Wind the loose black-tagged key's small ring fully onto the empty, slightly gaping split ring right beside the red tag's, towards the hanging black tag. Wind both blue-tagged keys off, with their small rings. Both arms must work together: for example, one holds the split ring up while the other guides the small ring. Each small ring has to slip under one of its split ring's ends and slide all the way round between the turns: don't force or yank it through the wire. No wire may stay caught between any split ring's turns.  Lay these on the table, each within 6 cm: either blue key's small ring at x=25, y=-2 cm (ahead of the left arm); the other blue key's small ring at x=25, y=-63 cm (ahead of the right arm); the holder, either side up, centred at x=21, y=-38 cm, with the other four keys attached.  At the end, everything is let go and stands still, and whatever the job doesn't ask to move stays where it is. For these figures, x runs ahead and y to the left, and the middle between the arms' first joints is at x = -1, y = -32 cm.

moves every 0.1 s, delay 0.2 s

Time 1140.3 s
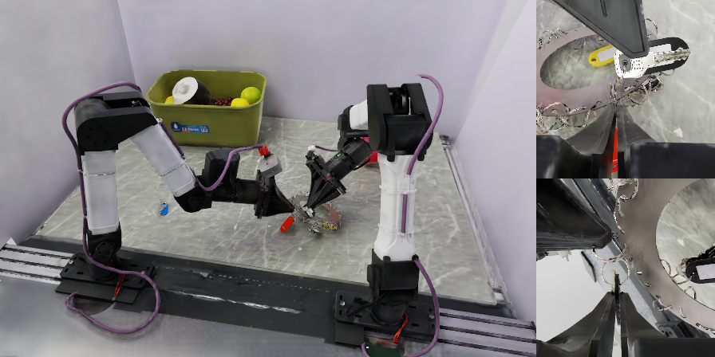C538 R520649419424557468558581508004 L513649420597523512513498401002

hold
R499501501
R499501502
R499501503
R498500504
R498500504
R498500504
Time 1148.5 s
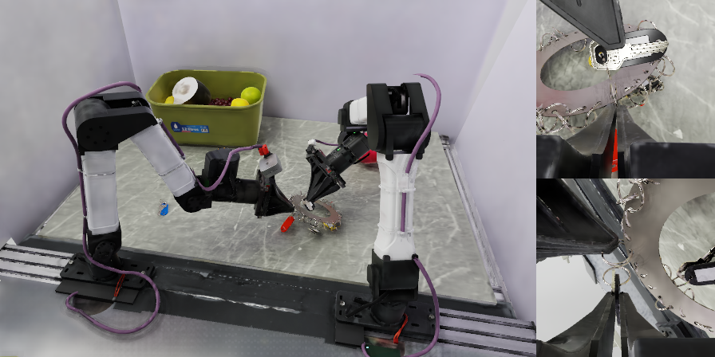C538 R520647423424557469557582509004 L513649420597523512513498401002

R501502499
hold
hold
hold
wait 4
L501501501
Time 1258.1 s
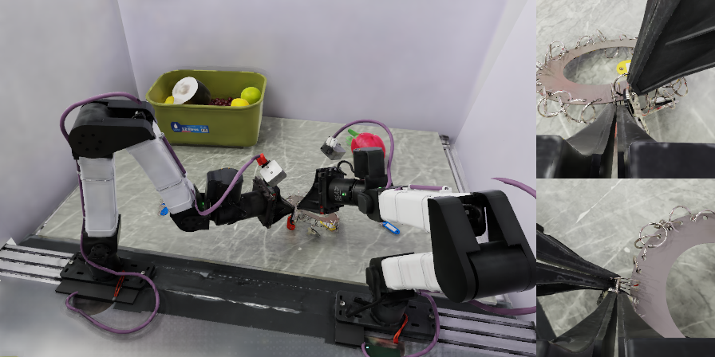C538 R515644419425537555566539564002 L513647417587518546547501412002

R511508505488506500499 L498501491499507500500
R511508504488506500499 L497501491499507500500
R511508504488506499499 L497501491499507500500
R510508504490506498499 L497501492499507500500
R510508504493507498499 L497501492499507500500
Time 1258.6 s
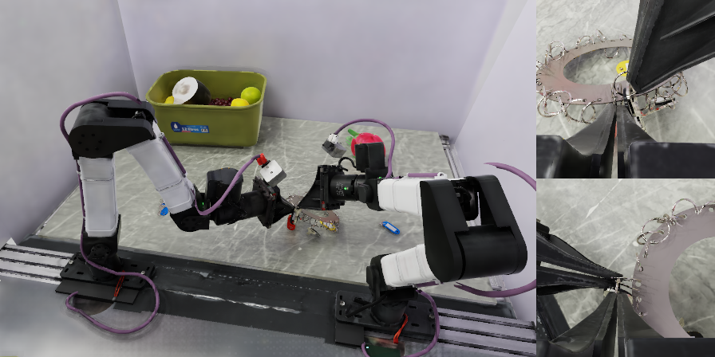C538 R515644419423540549564549560002 L513647417587518546547501411002

R510508504495507497499 L497501492499507500500
R510508504496507497499 L497501492499507500500
R510508504496507497499 L497501492499507500500
R510508504497507497499 L497501492499506500500
R510508505497507497499 L497501492499506500500
R510508505497507497499 L496501492499506500500
R510508505497507497499 L496501492499506500500
R509508504497507497499 L497501493499506500500
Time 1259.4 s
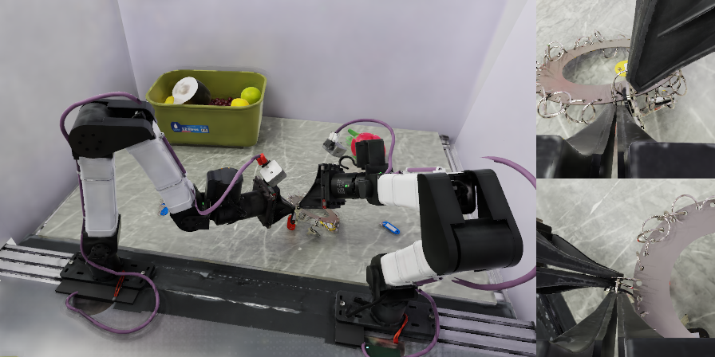C538 R516644419422542547563552558002 L514647417587518545546500411002

R510509505497507496499 L497501493499506500500
R510508505497507496499 L497501493499505500500
R510509505498506496499 L497502493499505500500
R509509505498506496499 L497502493499505500500
R509509505498506496499 L497501493499505500500
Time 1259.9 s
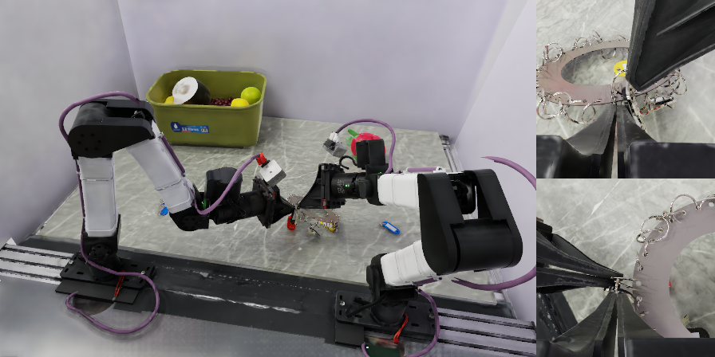C538 R516644419422542547563553557002 L513647417588518544545500411002

R510508505498504495499 L497501493497505499500
R510509504499501495499 L497501494494504498500
R510508504500498495499 L497501494492504497500
R510508504501496494499 L496501494491504496500
R510509503502495493499 L496502494490503496500
R510509503503494493499 L496502494490503496500
R511509503503494493499 L495502494489503496500
R511509503503494493499 L495502495489503496500
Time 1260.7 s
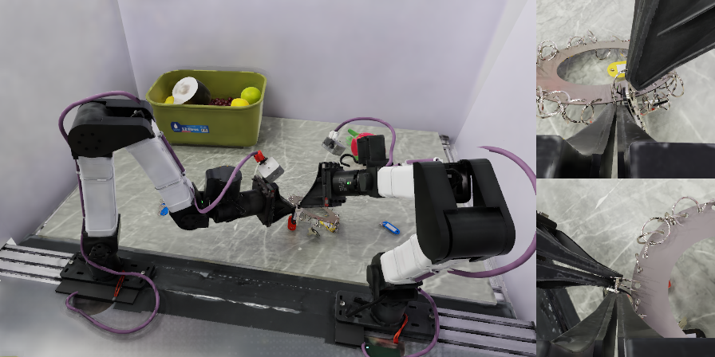C538 R516644419419542541559553561001 L514647417588517543545491411002

R510509503504493493499 L495502495489503496500
R510510502504493493499 L494503496490502496500
R510510502503496493499 L494503495492502497500
R509509501502498494499 L494503495495503498500
R507507500502499495499 L495503496497503499500
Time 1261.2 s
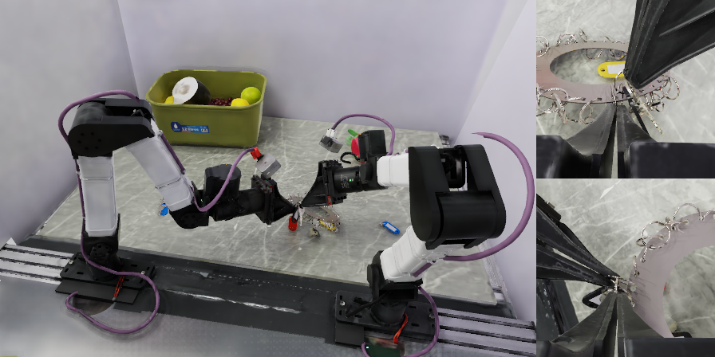C538 R517644420416542534553551568001 L514646417589517542545479413002

R506507500501500496499 L495503496498503500500
R506507500501501496499 L495503497499503500500
R506506501500502496499 L495503498
R506506502501502496499 L496502499
R506506503501503496499 L496502500
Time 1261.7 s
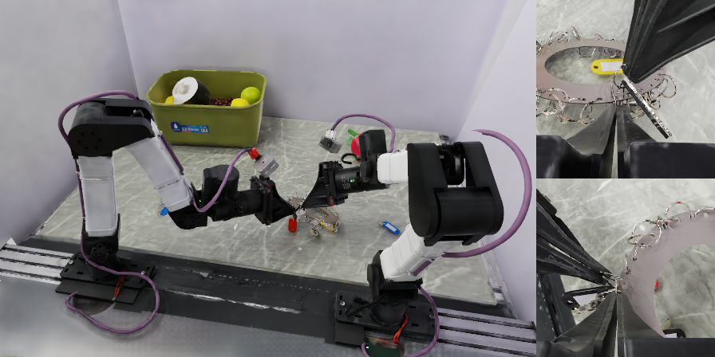C538 R517645419416543532552549570001 L514646416590517540543475413002

R506506504501503496499 L496502501
R506505504501503496499 L496502501
R506506504501503496499 L496502501
R506505504501503496499 L496502501
R506505504501503496499 L496502501
R506506504501503496499 L496502501
R506505504501503496499 L496502501
R506505504501503496499 L496502501
R505505504505499495499 L496502501
R505505503509496493499 L496502501
R504504503512493492499 L497502501
R504503503514491491499 L497502501
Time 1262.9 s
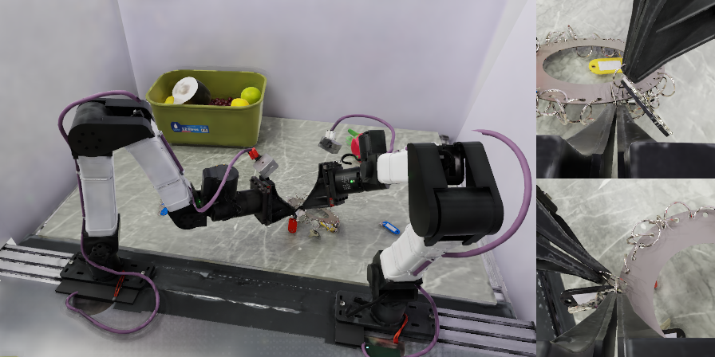C538 R517645419415543531551548572001 L513646416590517539542475413002

R503503503515490491499 L497503501
R503503503516489491499 L497504501
R502503503516488491500 L496505502
R502503503516488491499 L497505502
R502503503513491493499 L497505501
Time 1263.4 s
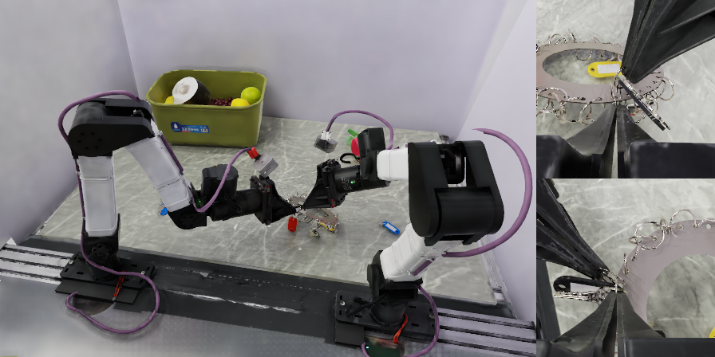C538 R517645418414544527544534583001 L514646416591516539542475413002

R502504503509495494499 L497505501
R502504502506498495499 L496505501
R502504503504499496499 L496506501
R503504503503500496499 L497505501
R503504503503500496499 L497506501
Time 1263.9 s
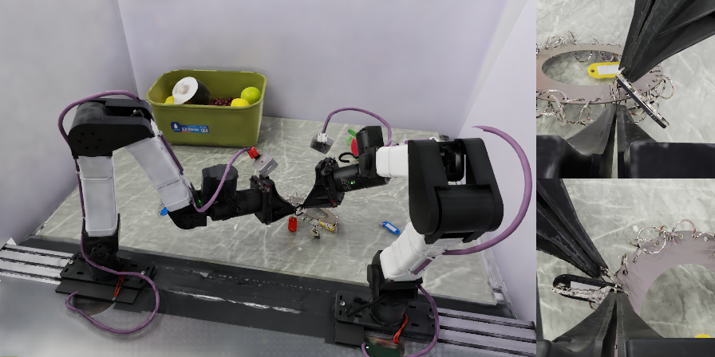C538 R517644418413544524537524590001 L514646416591515539542475413002

R503504503503500496499 L497506501
R502504503503500496499 L497505501
R502504503502501496499 L496505501
R503504503502501497499 L497505501
R503504503502501497499 L497506501
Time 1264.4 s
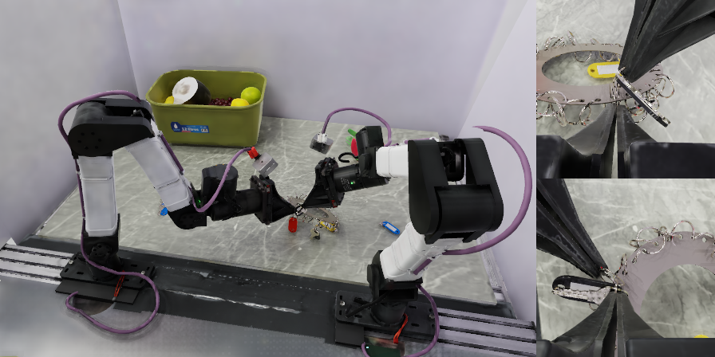C538 R517644418413544524536523590001 L514646416591515539542475413002

R502504503502501497499 L497505501
R503504503502501497500 L497505501
R503504503502501497500 L497505501
R503504503502501497499 L497505501
R503504503501501497499 L497505501
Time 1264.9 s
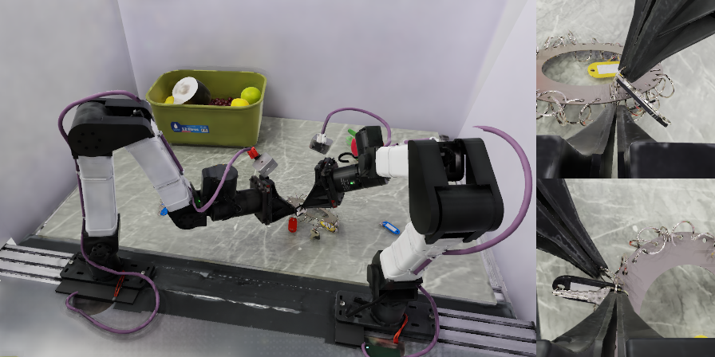C538 R517644418413544524536522591001 L514646416591516539542475413002

R503504503501502497499 L497505501
R503503503501502497499 L497505501
R503503503501502497499 L498504501
R503503503501502497499 L498504502
R504503503501502498499 L498504502
R504503503501502498499 L498504502
R504503503501502498499 L498504501
R503503503501502498499 L498504501
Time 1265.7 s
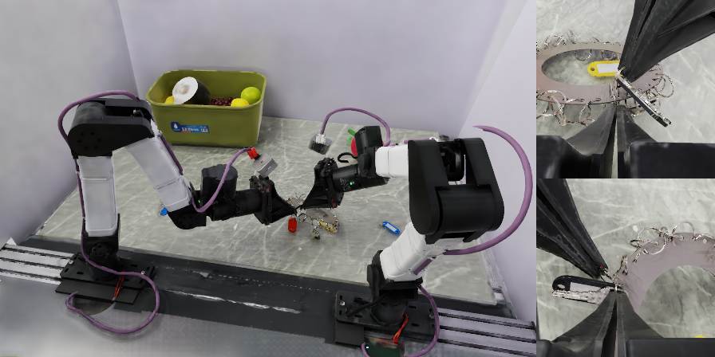C538 R517645418414544523536522591001 L513646416591516539542475413002

R503503503501502498499 L498504501
R504503503501502498499 L498504502
R504503503501502498499 L498504502
R503503503501502498499 L498504502
R504502503501502498499 L498505502
R504500504501502498499 L498506502
R505499504501502498499 L498506501500499502505
R505498504501502498499 L498506501500499502505
R505498504501502498499 L498506502500499502506
R499498494496500502499 L497504510501494502505
R492502479489497506499 L496502521501489501507
R489503473486496507499 L495502522501488501505
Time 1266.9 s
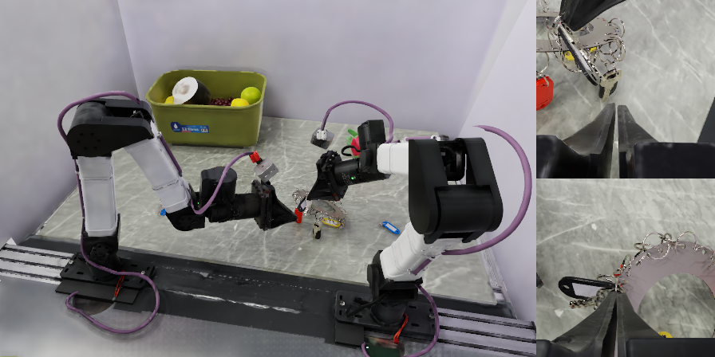C538 R521644426419548534542507590001 L514647410594517529533473409005

R488502472486495508499 L496502520501489501500
R487502472485495509499 L496501518501490501500
R488502472486495509499 L497501517501491501500
R488501473487495509499 L498501514501492501500
R489500476488496508499 L499500511501494500505
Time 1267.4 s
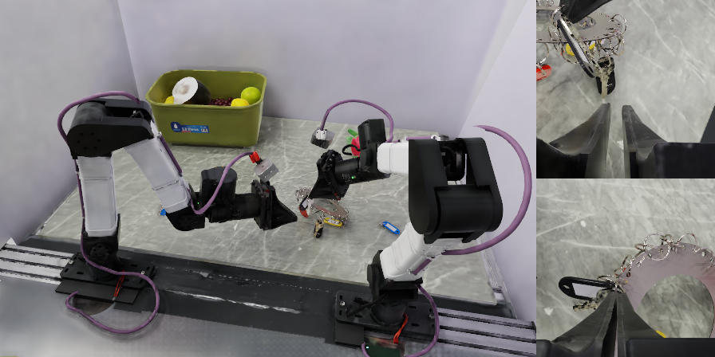C538 R522644426420549535543506590001 L514647411593517532535474410010

R491500480491496507499 L500499507501496500505
R493500485493497506499 L501498504
R494500490496497504499 L502498502
R497500494498498502499 L502499500
R498500499
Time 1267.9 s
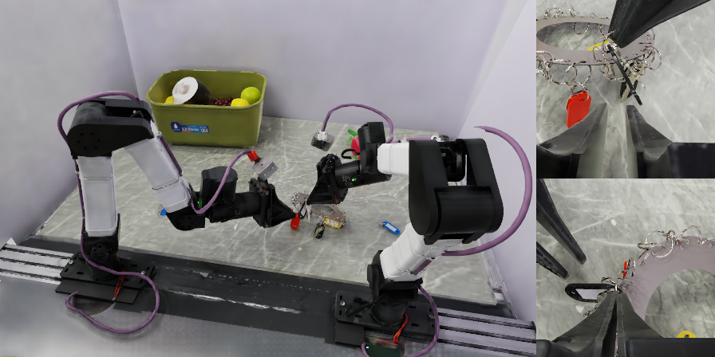C538 R520644421417548528540518590001 L513647415591518538542475413014

R499500500 L498501497
L495501495
L493500494500501500506
L490500493500501500506
L488500492500501500505
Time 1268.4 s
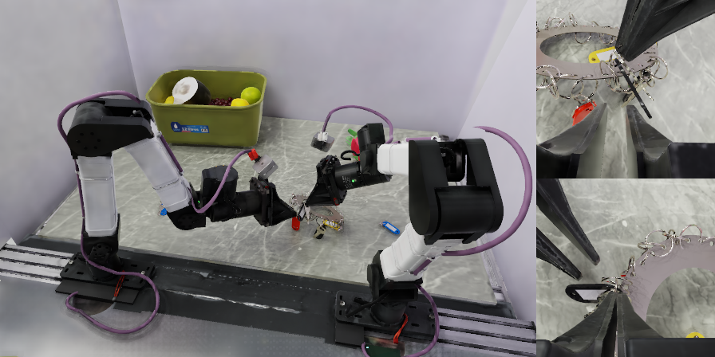C538 R519644419415547526539520590001 L513647415591517539542475413015

R501500502 L486499491
R501500502 L487496491
R501500502 L488496491
R501500502 L490496492
R501500502 L492498493
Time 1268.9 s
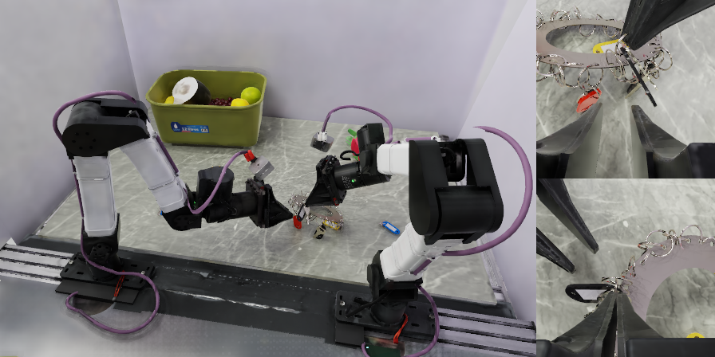C538 R519644419415547526539520590001 L510647414590518539543475413021

R501500502 L494499493
R501500502 L494499493
R501500502 L494499493
R501500502 L496498494
L499496496
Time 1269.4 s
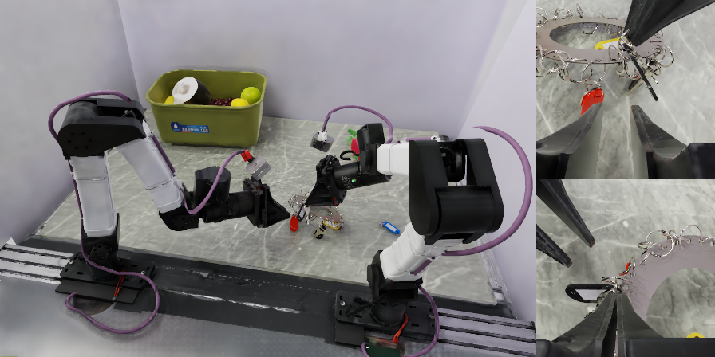C538 R519644419415547526539520590001 L509647414590518539543475413021

L501496498
L500498499
hold
hold
hold
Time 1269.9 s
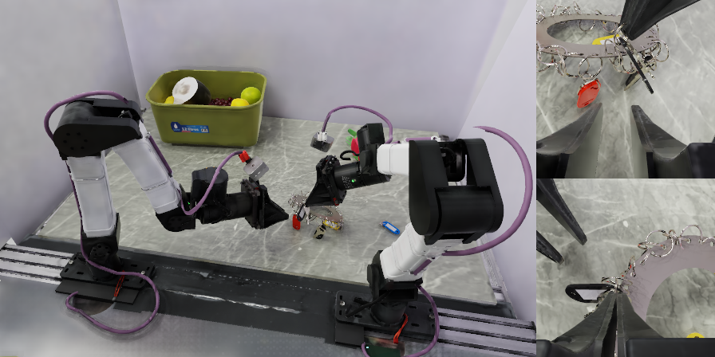C538 R519644419415547526539520590001 L508647413591518539542475413021

hold
hold
hold
hold
hold
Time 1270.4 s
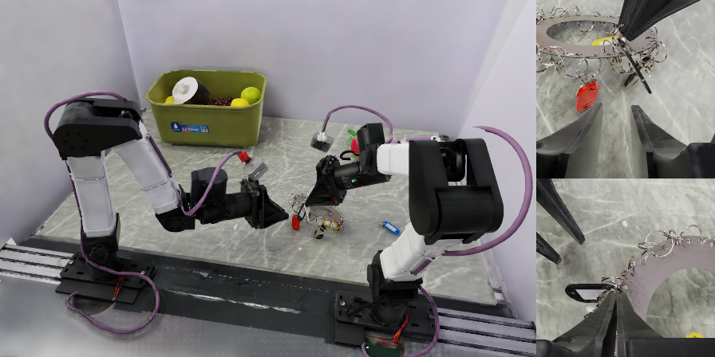C538 R519644419415547526539520590001 L508646413591517538542475413021

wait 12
L500500503503507500500
L500500506506514500500
L501500508508520501500
L500502510510523501500
L502504504511526502505
L505503500512529501505
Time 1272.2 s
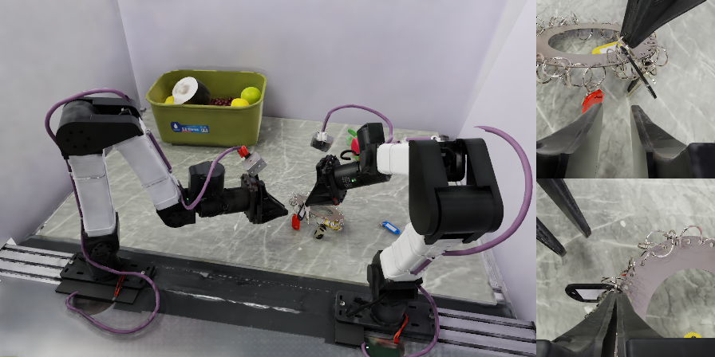C538 R519644420416547526539519590001 L508645416594515531534477409021

L508498499512530500505
L511494501513530498500
L510494500513530499500
L508500499512529501500
L506504498511529503500
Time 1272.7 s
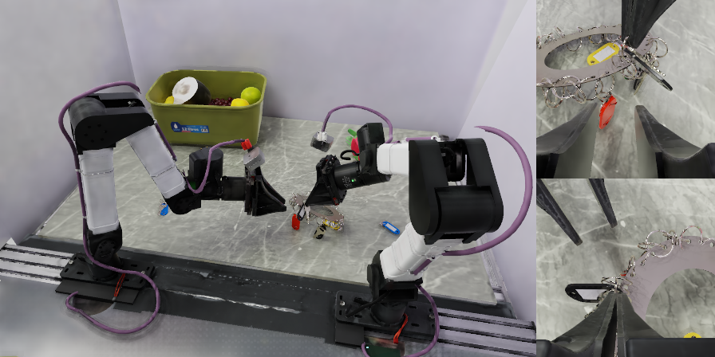C538 R519644420416547526539519590001 L508645420599512506508488401026

L505507498510529503500
L504509498509529504505
L502510498509528504505
L501510497509528504505
L500510497508528505500
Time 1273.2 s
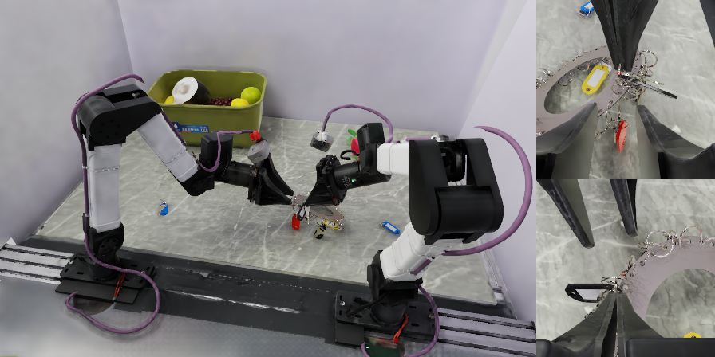C538 R519644420416547526539519590001 L512642422597512478478504403029

L501512495504521505500
L500515493500514505500
L498518490497508505500
L500517491496506505500
L503512492497504504500
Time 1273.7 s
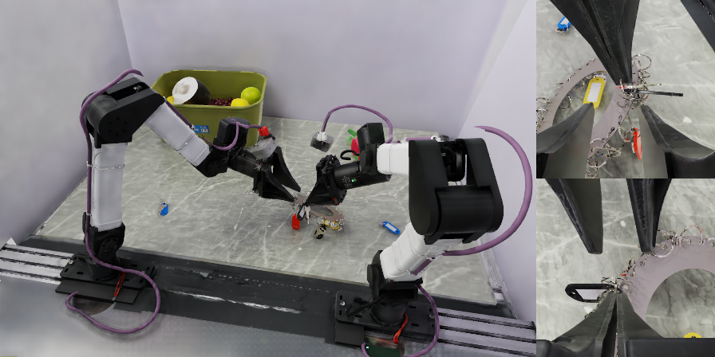C538 R519644420416547526539519590001 L515641423590516459457514411032

L503509494497504503500
L503507495497504503500
L502507498497503503500
L501506499497503503500
L500507498497503503500
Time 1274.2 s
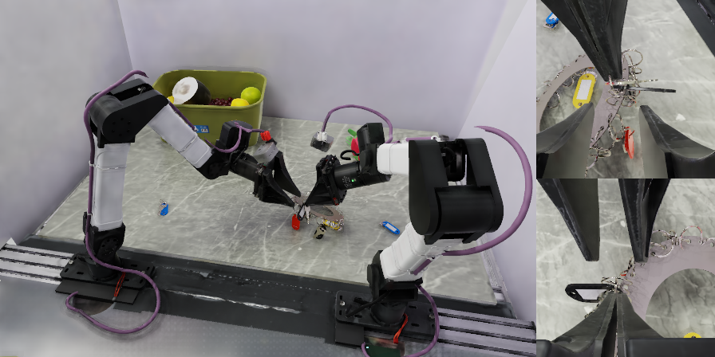C538 R519644420416547526539519590001 L515643421589517457455513412032

L500507498497503503500
L500506498498502502500
L499504498
L499502498
hold
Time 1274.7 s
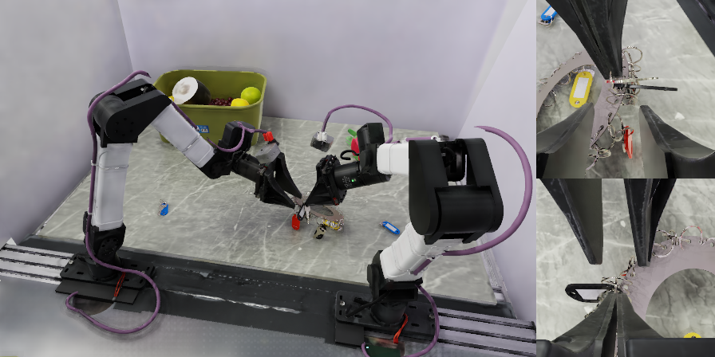C538 R519644420416547526539519590001 L515644421588518456454510412032

hold
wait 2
L502501500
L504502499
L506502498
L508501497
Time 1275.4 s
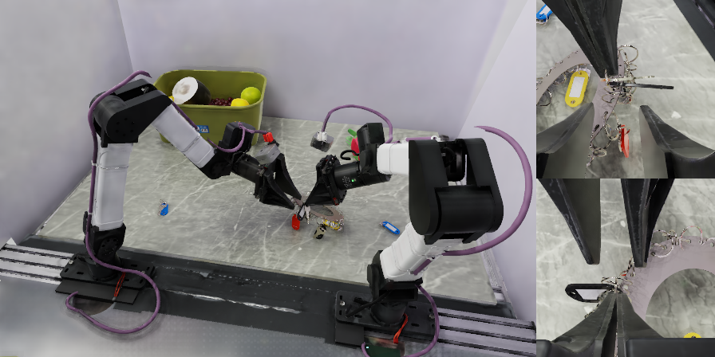C538 R519644420416547526539519590001 L515645421587518455453509412032

L509498498
L509496500
L509496502
L509496503501497499500
L508497504501497499500
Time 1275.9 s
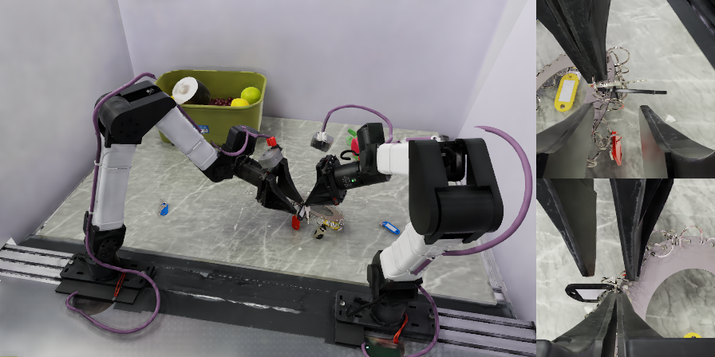C538 R519644420416547526539519590001 L517647418586518452450509414032

L507497504501497499500
L505497503501497499500
L505497503500497500500
L504497504500497500500
L504497504500497500500
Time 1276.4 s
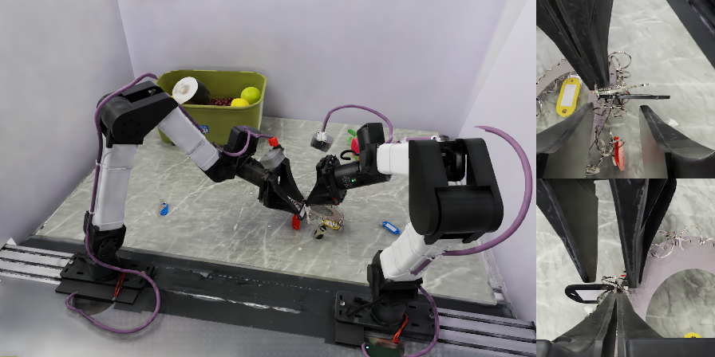C538 R519644420416547526539519590001 L518647418586518452450509414032

L503497504500497500500
L503498503
L502498502
L501498501
hold
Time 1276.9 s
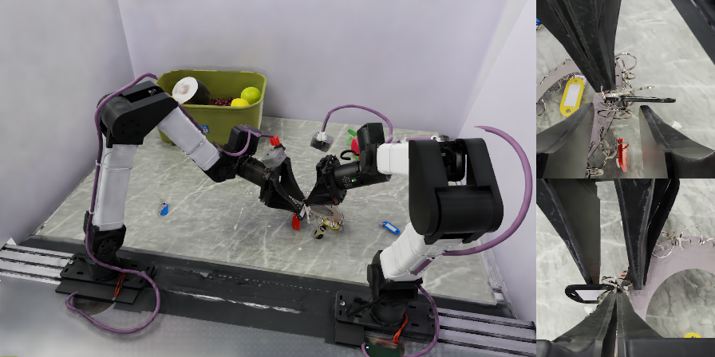C538 R519644420416547526539519590001 L518646419587518454452509413032

hold
hold
L500499500501500499495
L500499499501500499495
L500499499501500499493
hold
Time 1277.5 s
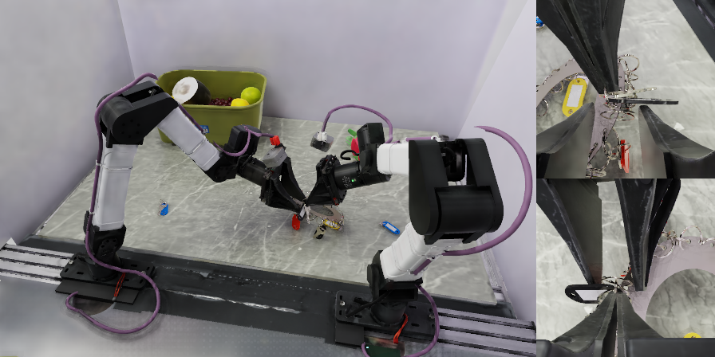C538 R519644420416547526539519590001 L519646419587518455453509412030

hold
hold
L499501499
L498502499
L498502499
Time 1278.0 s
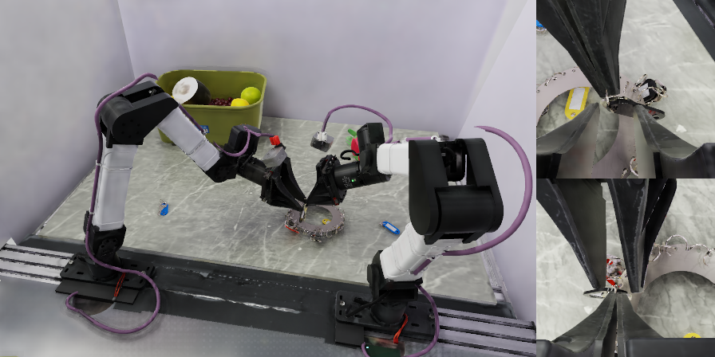C538 R519644420416547526539519590001 L519646419588518455453511412025

L498502499
L498502499
L498502499
L498502499
L499502499499500501495
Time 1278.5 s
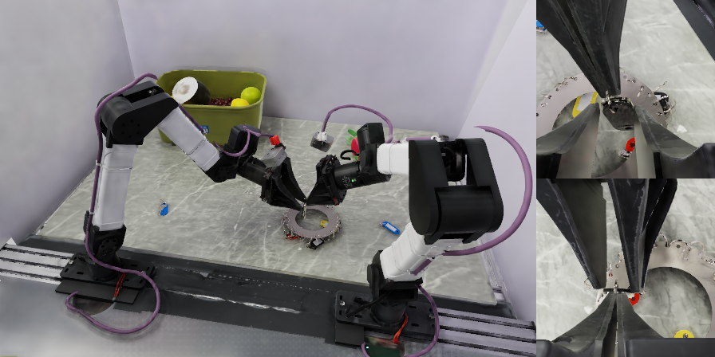C538 R519644420416547526539519590001 L519646419588518455453511412025

L499500500500500501495
hold
hold
hold
hold
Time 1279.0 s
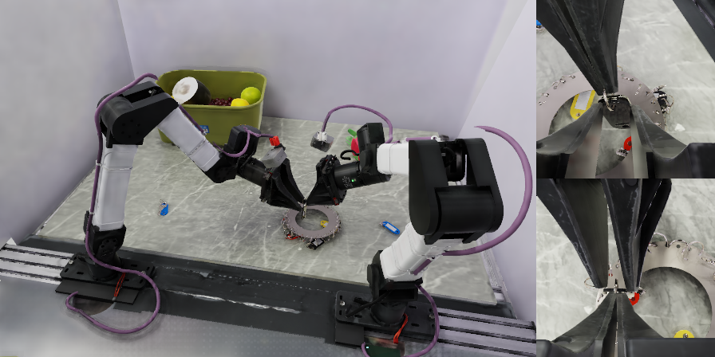C538 R519644420416547526539519590001 L519646419587518455453510412020

hold
hold
L501498501
L501497501
L501496501
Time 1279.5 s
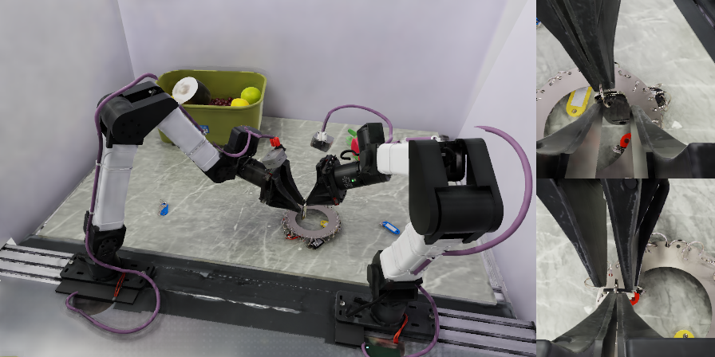C538 R519644420416547526539519590001 L518647419587519455453509412020

L501496501500500498495
L501496501500500498495
L501497500
L501497500
L501498500
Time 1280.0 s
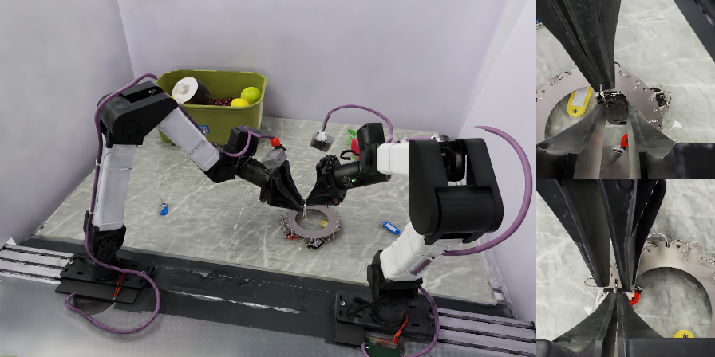C538 R519644420416547526539519590001 L519647419587519455453509412016

hold
hold
hold
L499502499
L499502499
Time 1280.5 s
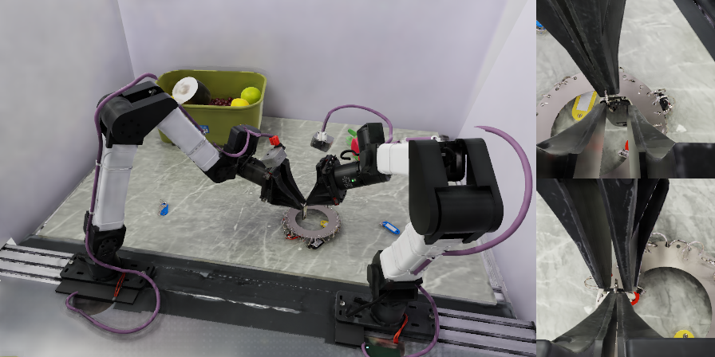C538 R519644420416547526539519590001 L519646419588517455453511412016

L499503499
L499503498
L499503498
L499502499
L499502499
L499503499
L499503498
L499502499
L499502499
L499502499
L499502499
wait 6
R501502498498500501500 L495500503
R502503497496501502500 L489499506
R502505495495501502500 L485498508500500501505
R502506493493501502499 L482496511501500500505
R503507492492501503500 L485495507501493503500
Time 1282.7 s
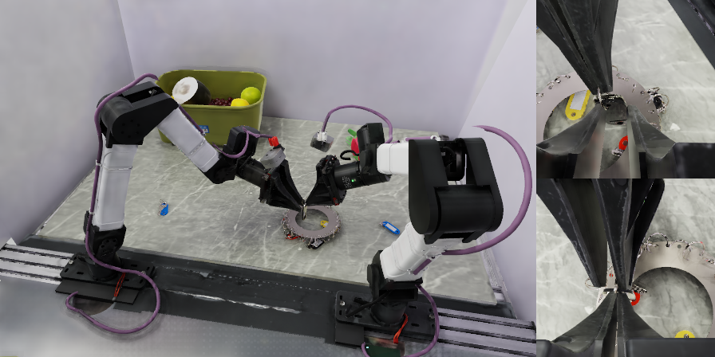C538 R519644420415547526539520590001 L518647418587518454452509413016

R503508490491501503500 L490494501500486505500
R503507490491501503500 L494496496499480508500
R503507489491500503500 L499497499499475510500
R503507489491500503500 L502499500498473510500
R503507489491500503500 L502500503498470511500
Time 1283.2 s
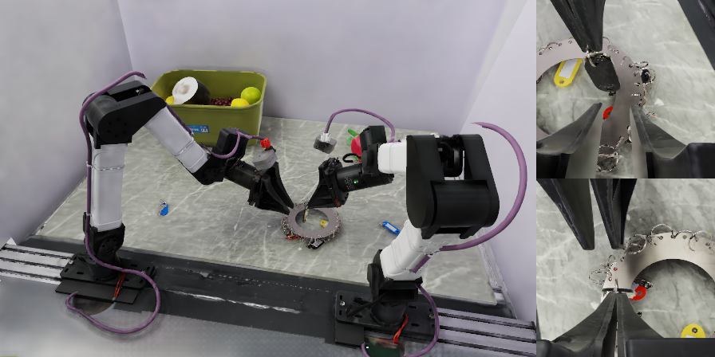C538 R520646419415547524540526588001 L512648418589523462460503408020

R502506490492500503499 L500502506497469512500
R502505490492500503500 L500502507497468512500
R501504492494500503500 L499502507497468512500
R500502493496500502499 L497504507497467512500
R500500495 L495505507497467512500
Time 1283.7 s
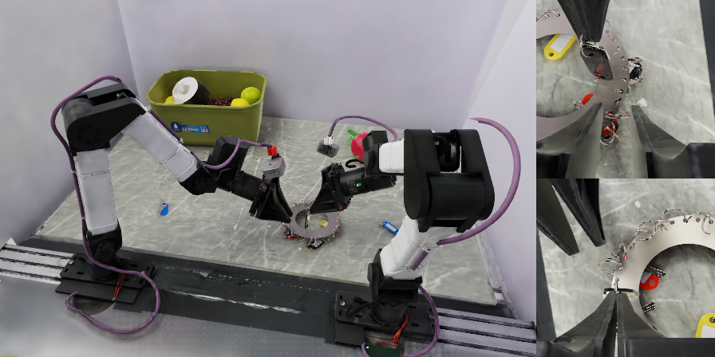C538 R521648417414547521540535584001 L512650412592536485486495401020

R500500495 L493505508497466512500
R499500495 L493504508497466512500
R499500495 L492503508498466512500
R500501496 L494499509498466511496
R500501496 L497493510499466510500
